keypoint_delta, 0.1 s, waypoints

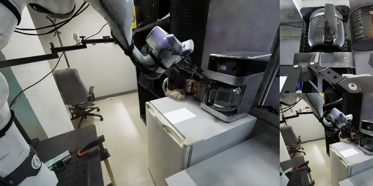R 301 194 618, 74 64 21, -26 0 96, 83. Camera 462, -3 42 91, 100 7 0

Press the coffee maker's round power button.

R502502501503497497500497505
